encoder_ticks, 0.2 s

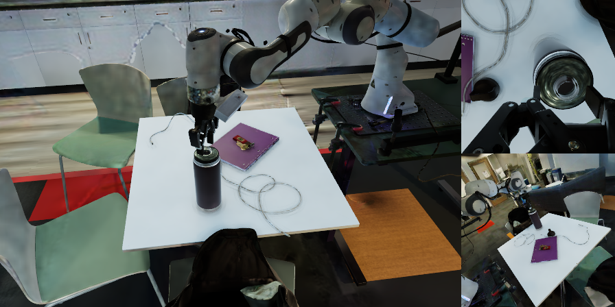R joints 20 65 5 -41 -5 107 57, 749 293 243, 1 0 -100, 57 82 0, 58. Camera 813 1122 860, -13 -78 -61, -99 17 0
2270,2784,2102,1584,1987,3262,2698,58

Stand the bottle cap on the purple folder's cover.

2270,2774,2102,1566,1986,3268,2698,58
